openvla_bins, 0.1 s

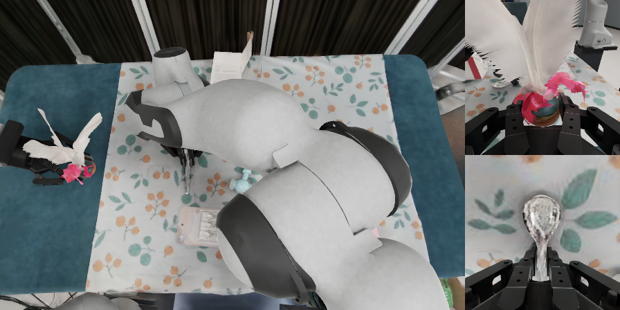R -128 16 874, 1 71 70, 100 1 -3, 12. L -370 28 749, 93 27 24, -17 92 -36, 40. Camera 844, 0 -36 -93

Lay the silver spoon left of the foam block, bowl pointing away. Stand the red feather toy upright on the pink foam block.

128 128 128 128 128 128 1 128 128 128 128 128 128 0
